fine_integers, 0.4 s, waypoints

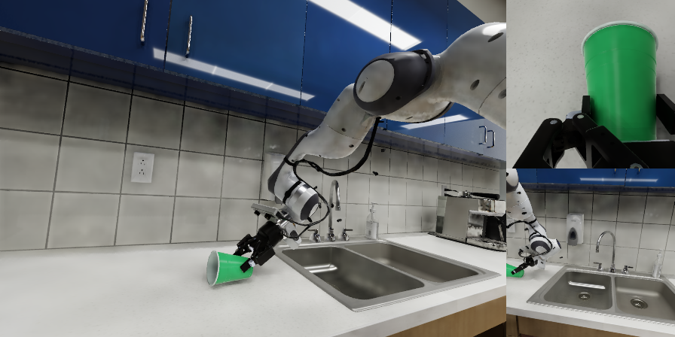R 614 220 45, -11 81 -57, 99 14 1, 66. Camera 29 450 297, 92 -40 6, -40 -91 8
61412,22033,4507,-15015,-17395,-7986,6622

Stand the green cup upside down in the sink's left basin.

61315,21937,5930,-14990,-17414,-7884,6607
